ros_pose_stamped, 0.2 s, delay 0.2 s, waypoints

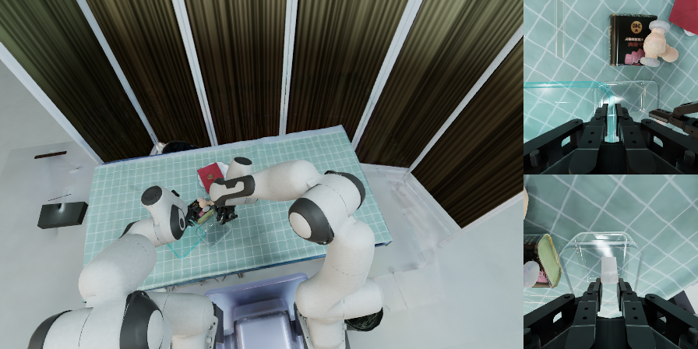R 382 127 106, -30 37 -88, -77 -64 0, 17. L 354 236 166, 13 -16 -98, 63 -75 21, 9. Camera -114 -23 1216, 54 -3 -84, -9 -100 -1
right_pose: {position: {x: 0.3820, y: 0.1270, z: 0.1055}, orientation: {x: -0.878, y: 0.410, z: 0.222, w: 0.106}}
right_gripper: {position: 0.0172}
left_pose: {position: {x: 0.3542, y: 0.2360, z: 0.1663}, orientation: {x: 0.935, y: 0.340, z: 0.036, w: 0.097}}
left_gripper: {position: 0.0085}

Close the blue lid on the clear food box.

right_pose: {position: {x: 0.3714, y: 0.1468, z: 0.0646}, orientation: {x: -0.876, y: 0.408, z: 0.234, w: 0.106}}
right_gripper: {position: 0.0000}
left_pose: {position: {x: 0.3563, y: 0.2358, z: 0.1644}, orientation: {x: 0.935, y: 0.339, z: 0.037, w: 0.094}}
left_gripper: {position: 0.0000}
